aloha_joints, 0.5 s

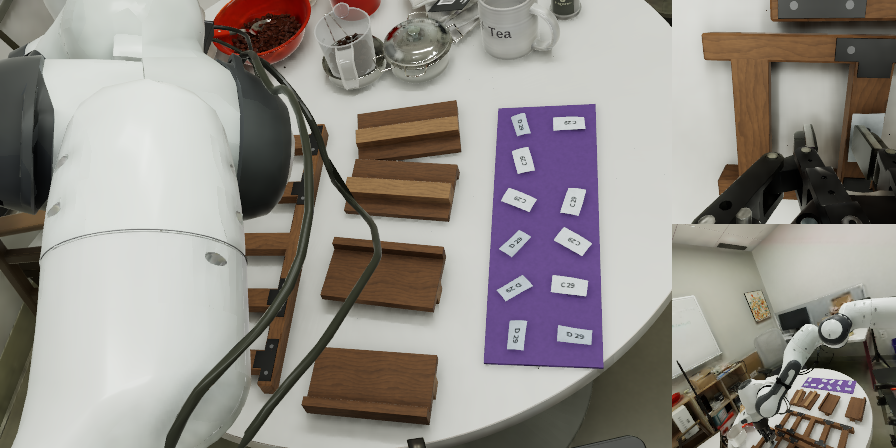R joints -8 75 30 -58 -37 127 -48, 758 135 40, 3 1 -100, -95 31 -3, 34. Camera -84 -175 853, 61 10 -79, -15 -96 -23
[-0.132, 1.318, 0.525, -1.007, -0.641, 2.220, -0.830, 0.38]

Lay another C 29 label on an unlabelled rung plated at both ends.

[-0.253, 1.116, 0.545, -1.236, -0.616, 2.224, -0.846, 0.38]
